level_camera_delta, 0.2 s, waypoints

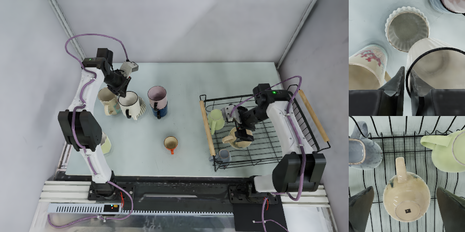R 229 796 399, -60 80 1, -7 -6 100, 85. L -256 787 586, 34 89 29, 71 -4 -70, 5. Camera 966, -3 86 51, 100 3 0

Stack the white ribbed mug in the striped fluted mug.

R484486492499501508500 L502484513507500496495
